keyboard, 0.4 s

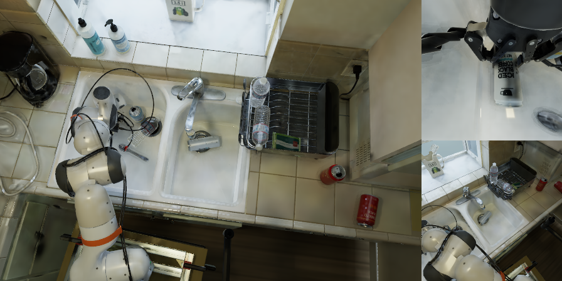R -520 1510 571, -19 98 1, 97 19 -17, 58. Camera 1289, 0 96 29, 100 0 0

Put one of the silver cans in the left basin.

> z15
